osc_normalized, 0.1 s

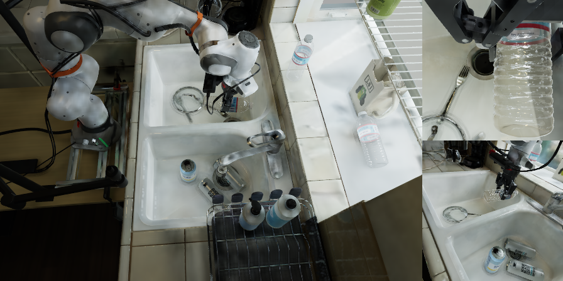R 525 -9 23, -16 4 -99, -21 -98 -1, 59. Camera 418 -627 931, 4 45 -89, 100 -9 0

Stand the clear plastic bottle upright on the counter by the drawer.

[0.000, 0.006, -0.004, 0.000, 0.000, 0.000, 0.56]
